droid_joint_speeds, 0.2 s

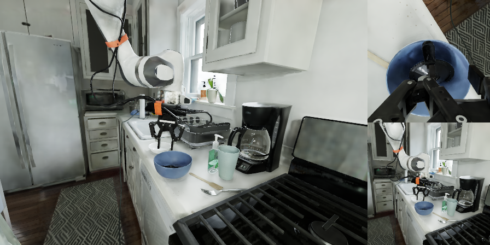R joints 1 4 -10 -138 5 141 -37, 475 -71 141, -4 4 -100, -42 91 6, 49. Camera 16 -403 365, 85 47 -21, 49 -87 4

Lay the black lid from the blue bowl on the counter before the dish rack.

[-0.02, 0.15, 0.00, -0.01, 0.01, 0.21, -0.15, 0.58]
